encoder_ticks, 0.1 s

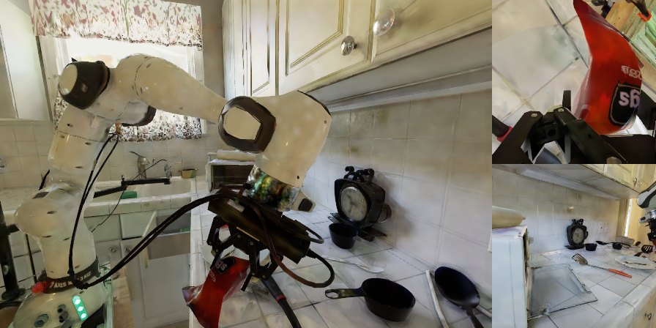R joints -11 20 -48 -100 8 91 -99, 291 -423 102, -31 27 -91, -55 73 41, 64. Camera 130 -728 368, 55 82 -15, 83 -56 -2
1923,2281,1501,911,2138,3078,927,64

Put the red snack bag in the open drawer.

2001,2140,1490,804,2117,3132,1090,24
